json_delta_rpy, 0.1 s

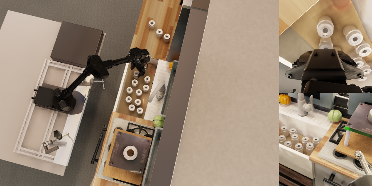R 288 253 -25, -20 -32 -93, 81 -58 3, 47. Camera 399 -114 1241, -5 20 -98, 97 24 0

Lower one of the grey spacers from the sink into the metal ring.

{"arm": {"position": {"x": 1.1, "y": -1.4, "z": -4.0}, "rotation": {"roll": 0.0, "pitch": 0.1, "yaw": 0.7}, "grip": 0.96}}
